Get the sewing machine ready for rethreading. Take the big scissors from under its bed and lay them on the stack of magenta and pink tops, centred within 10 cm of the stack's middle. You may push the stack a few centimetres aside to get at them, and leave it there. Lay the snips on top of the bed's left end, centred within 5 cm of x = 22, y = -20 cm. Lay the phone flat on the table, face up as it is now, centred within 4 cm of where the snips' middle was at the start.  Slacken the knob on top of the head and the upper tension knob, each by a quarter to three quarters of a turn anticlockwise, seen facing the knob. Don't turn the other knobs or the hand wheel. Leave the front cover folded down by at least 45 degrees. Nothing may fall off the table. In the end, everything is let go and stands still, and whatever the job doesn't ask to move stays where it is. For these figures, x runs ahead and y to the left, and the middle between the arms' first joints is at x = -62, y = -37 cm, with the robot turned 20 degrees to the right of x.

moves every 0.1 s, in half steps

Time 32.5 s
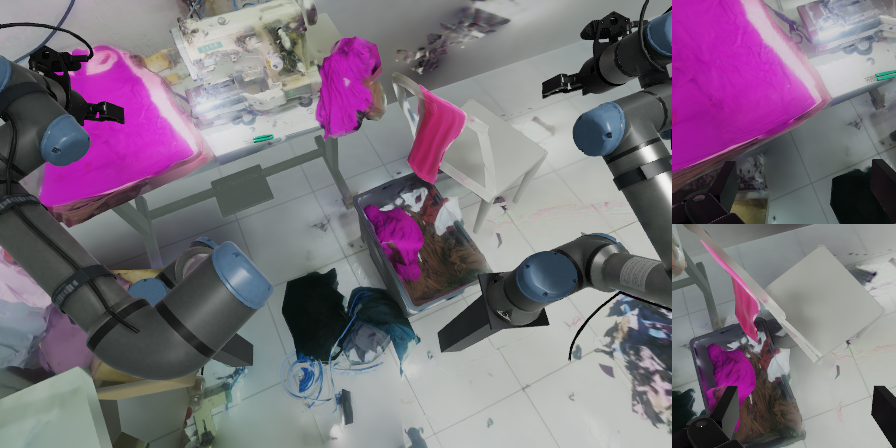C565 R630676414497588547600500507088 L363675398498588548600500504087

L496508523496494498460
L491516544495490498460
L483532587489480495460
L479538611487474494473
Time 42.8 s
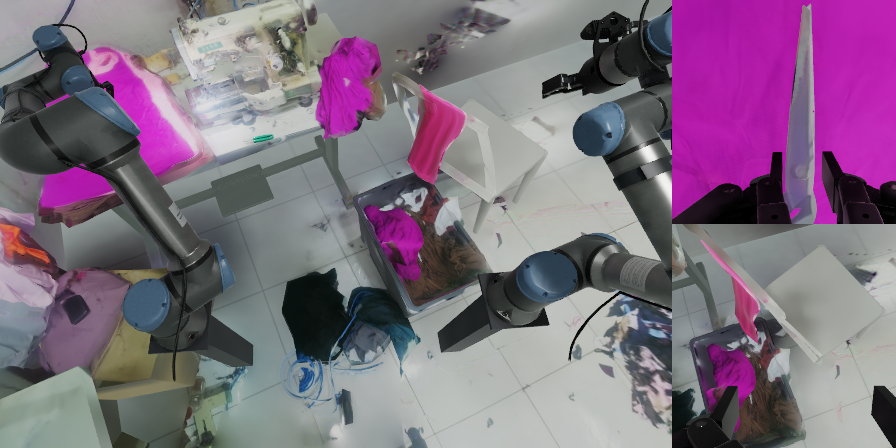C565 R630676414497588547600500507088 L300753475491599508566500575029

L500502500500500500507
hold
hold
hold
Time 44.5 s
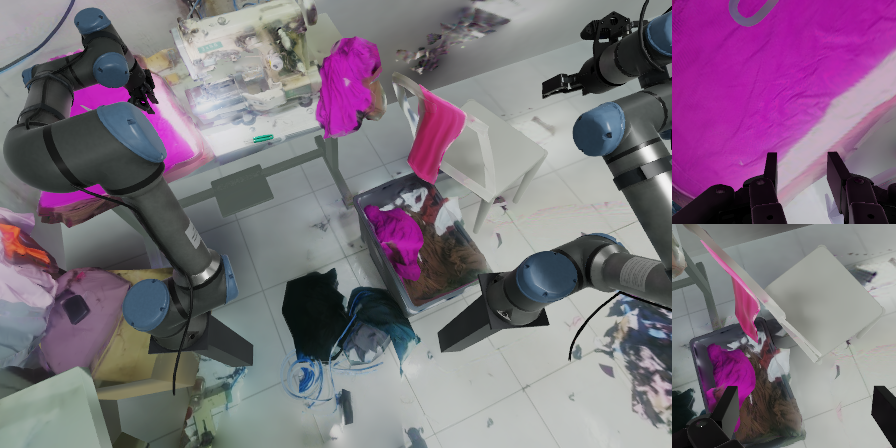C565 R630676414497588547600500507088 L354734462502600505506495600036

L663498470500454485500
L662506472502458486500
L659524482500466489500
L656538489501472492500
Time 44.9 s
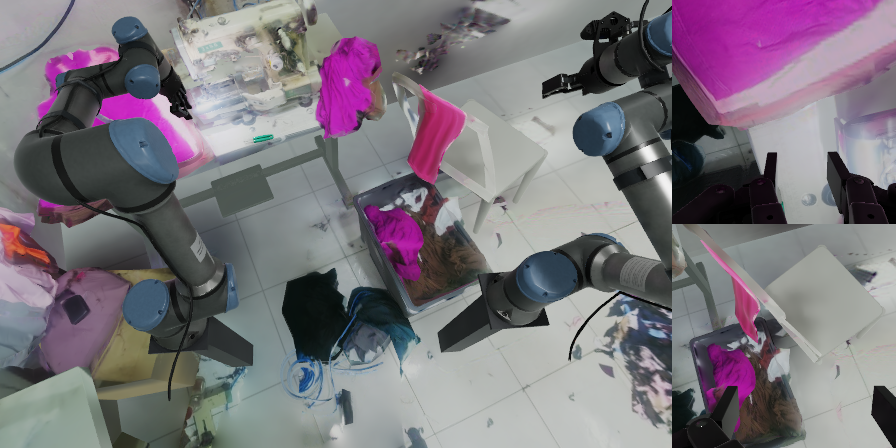C565 R630676414497588547600500507088 L383736458509599507481495598036

L647560500501484494500
L640578506500492496500
L629588512
L626588513
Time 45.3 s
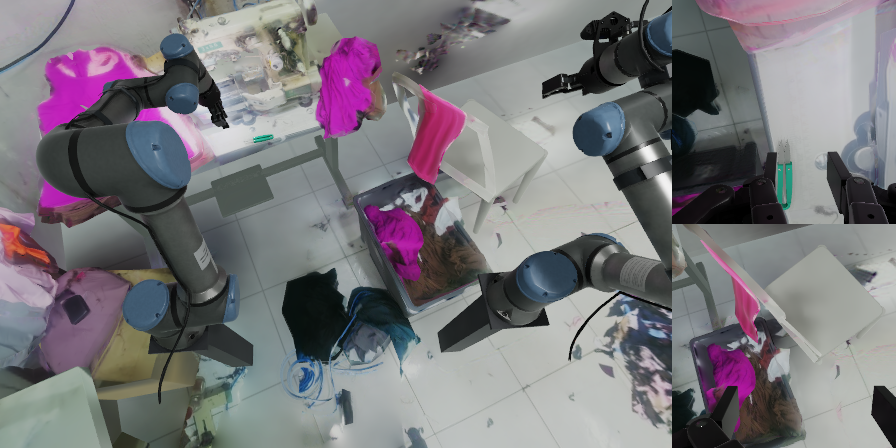C565 R630676414497588547600500507088 L408750459511599508475495597036

L603576511
L585564510
L550540505
L534524502
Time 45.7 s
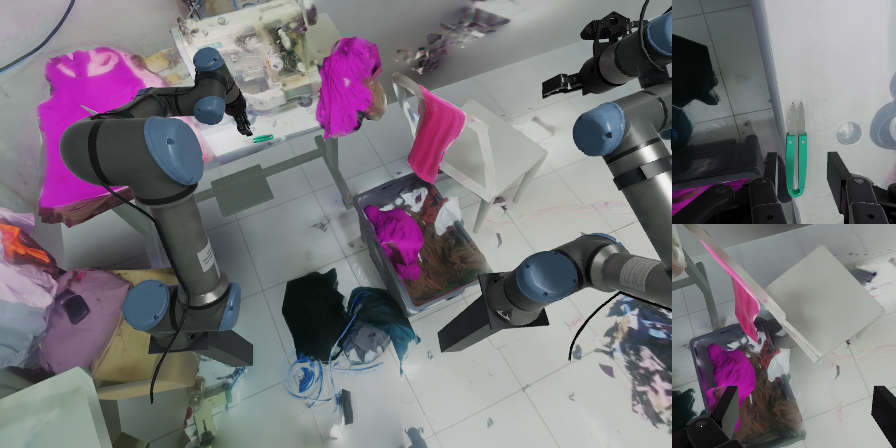C565 R630676414497588547600500507088 L422760460511599508475495597036

L512506503
L506504501
hold
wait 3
L503516503
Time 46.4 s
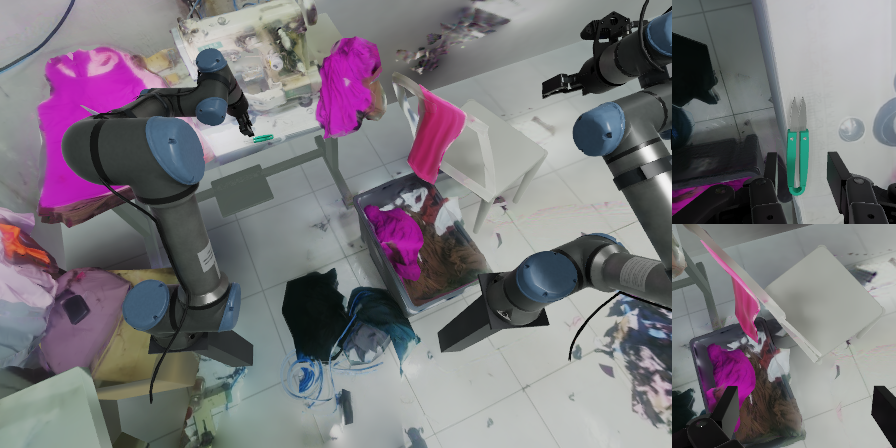C565 R630676414497588547600500507088 L423761461511599508475495597036

L506532505
L508548506
L508554501500502500500
L504548500
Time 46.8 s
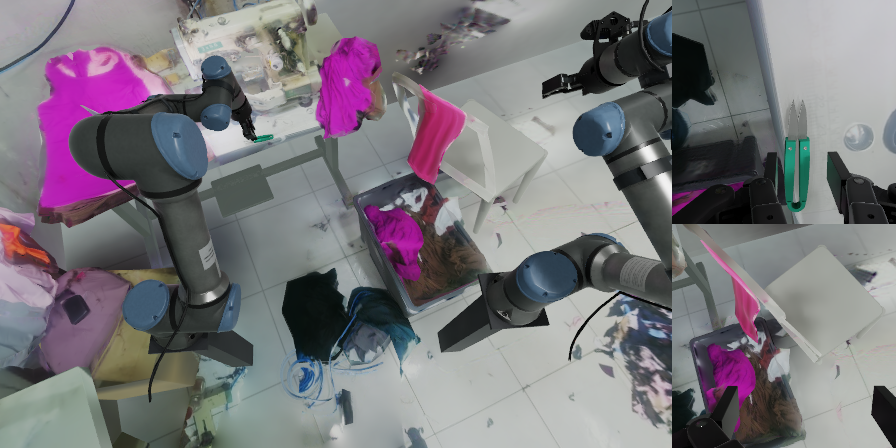C565 R630676414497588547600500507088 L424767462511599508475495597036

L503540499
L501526498
L501520498
L501510498
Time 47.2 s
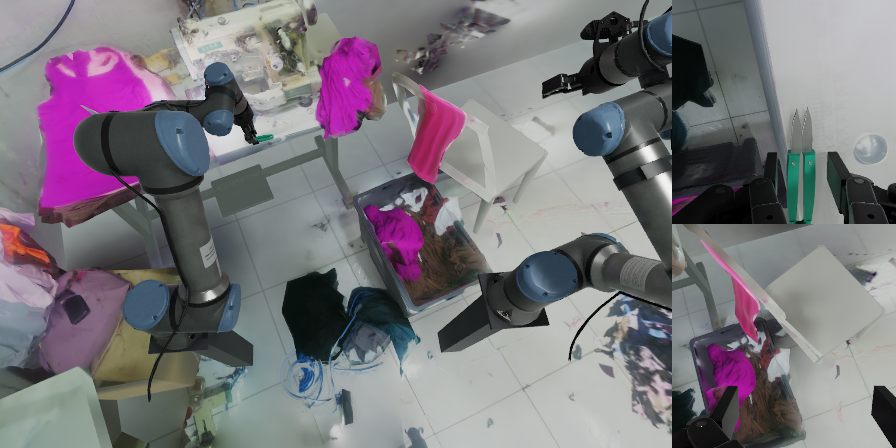C565 R630676414497588547600500507088 L424773462511599508476495597036

L501506498
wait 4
L502504501
L504508502
L504506502
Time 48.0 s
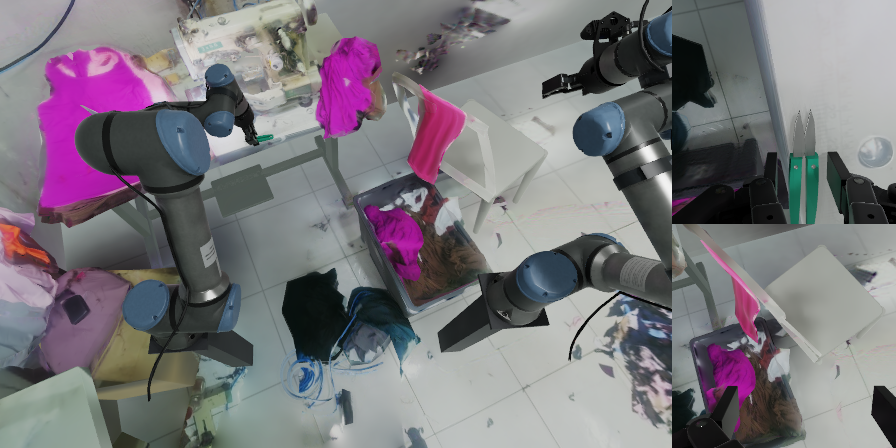C565 R630676414497588547600500507088 L424774461511599508476495597036

hold
hold
hold
L499498502500500500464
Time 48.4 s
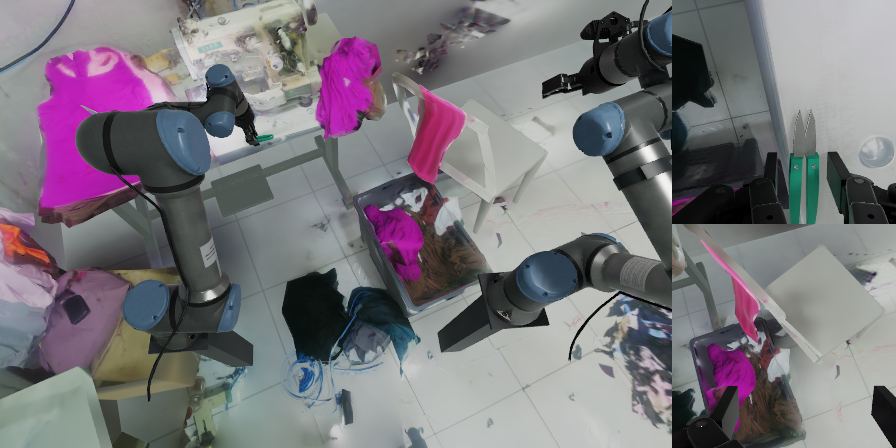C565 R630676414497588547600500507088 L424775461511599508476495597035

L499498502500500500464
L499498502500500500467
L498494499500500500482
L500496500500500500483
